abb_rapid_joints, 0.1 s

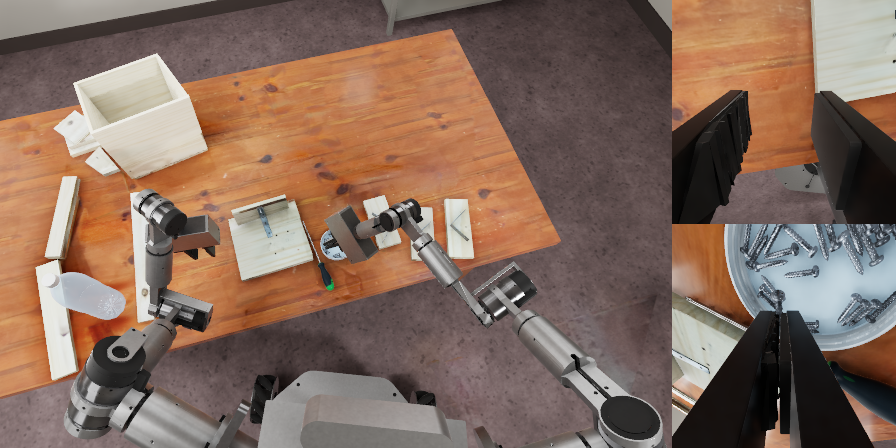R joints -26 97 74 -47 37 69 83, 454 96 45, 8 47 -88, -70 -60 -39, 1. L joints 35 85 -101 -109 -23 146 -45, 359 414 156, 0 -8 -100, 24 -97 8, 36. Camera 52 52 1172, 38 3 -92, 10 -100 1
T_ROB_R: MoveAbsJ [-26.2,97.3,73.8,-47.0,37.3,69.1,82.5], vmax, fine, tool0;
T_ROB_R: g_MoveTo 1.3;
T_ROB_L: MoveAbsJ [35.1,85.3,-100.7,-109.1,-23.3,146.2,-45.4], vmax, fine, tool0;
T_ROB_L: g_MoveTo 35.9;

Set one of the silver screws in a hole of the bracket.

T_ROB_R: MoveAbsJ [-24.7,95.8,72.0,-45.3,42.3,68.9,62.1], vmax, fine, tool0;
T_ROB_R: g_MoveTo 0.0;
T_ROB_L: MoveAbsJ [31.5,90.7,-103.1,-106.0,-21.4,142.6,-61.7], vmax, fine, tool0;
T_ROB_L: g_MoveTo 21.0;
